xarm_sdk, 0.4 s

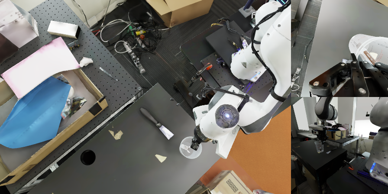R 467 153 168, 9 5 -99, 90 42 11, 5. Camera 702 112 1131, -16 -23 -96, -83 55 0
arm.set_servo_cartesian([467.4, 153.0, 168.2, 173.9, -0.6, 115.3])
arm.set_gripper_position(45)

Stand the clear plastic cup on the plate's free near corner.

arm.set_servo_cartesian([466.9, 153.2, 170.3, 173.9, -0.4, 115.3])
arm.set_gripper_position(0)
